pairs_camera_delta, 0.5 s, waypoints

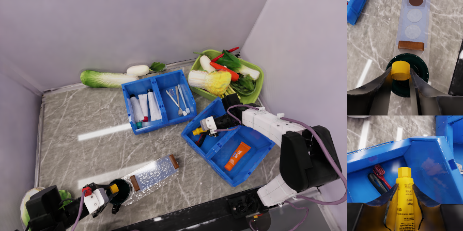R 120 69 738, -85 35 39, -33 -94 13, 24. L -211 259 562, 71 -29 65, 57 77 -28, 28. Camera 758, 0 -40 -91

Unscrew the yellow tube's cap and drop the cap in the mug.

R: position x=-1 y=+9 z=+9 rotation rx=-0.6 ry=+0.2 rz=-1.0 grip=-24 | L: position x=+3 y=+14 z=+13 rotation rx=-3.5 ry=+0.3 rz=-0.1 grip=-28
